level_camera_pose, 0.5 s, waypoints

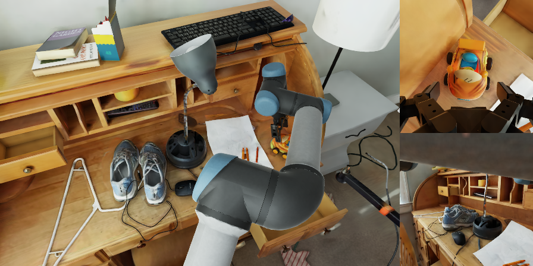R 337 790 669, 30 94 -17, -49 0 -87, 85. Camera 876, 0 76 65, 100 -1 0
R584697417530594483451500413085

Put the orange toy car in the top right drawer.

R590708414530594483452499412085
